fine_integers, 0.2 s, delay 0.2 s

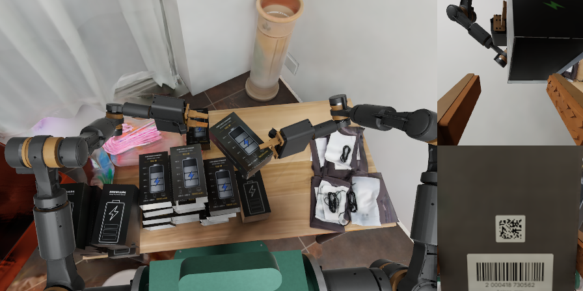R 388 -137 356, -29 96 0, -1 0 -100, 62. L 491 34 387, -21 -98 -6, -1 6 -100, 42. Camera 24 15 1162, 44 -2 -90, -7 -100 -1
38834,-13677,35617,-15619,-2229,2381,6183,49102,3421,38737,-1996,-21625,20385,4194

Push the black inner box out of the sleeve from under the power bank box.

38300,-13622,35893,-15594,-2385,2548,5809,48716,2961,39047,-2275,-21424,20503,4206
